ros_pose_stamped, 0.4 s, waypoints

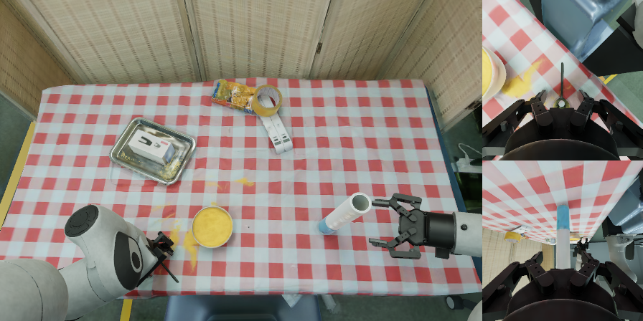R 364 -343 166, 22 89 -41, -97 24 0, 85. L 282 207 21, -18 -19 -97, -73 69 0, 70. Camera 231 -42 878, 38 2 -92, 0 -100 -2
right_pose: {position: {x: 0.3637, y: -0.3434, z: 0.1657}, orientation: {x: -0.516, y: 0.661, z: 0.335, w: 0.429}}
right_gripper: {position: 0.0847}
left_pose: {position: {x: 0.2815, y: 0.2069, z: 0.0215}, orientation: {x: 0.393, y: -0.910, z: 0.052, w: 0.119}}
left_gripper: {position: 0.0701}

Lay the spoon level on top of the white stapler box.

right_pose: {position: {x: 0.3597, y: -0.3552, z: 0.1684}, orientation: {x: -0.517, y: 0.661, z: 0.336, w: 0.428}}
right_gripper: {position: 0.0849}
left_pose: {position: {x: 0.2814, y: 0.2067, z: 0.0216}, orientation: {x: 0.393, y: -0.910, z: 0.052, w: 0.118}}
left_gripper: {position: 0.0703}
